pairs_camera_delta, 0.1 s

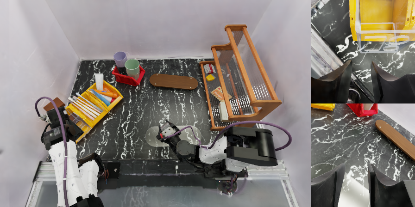R 38 101 789, -51 -71 48, 79 -61 -7, 39. L -380 152 752, -46 12 88, 60 -69 41, 29. Camera 849, -2 -51 -86

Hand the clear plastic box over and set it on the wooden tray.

R: rotation rx=+0.0 ry=-0.1 rz=+0.0 grip=-1 | L: position x=-4 y=+1 z=+8 rotation rx=+0.1 ry=+0.0 rz=+0.0 grip=-1
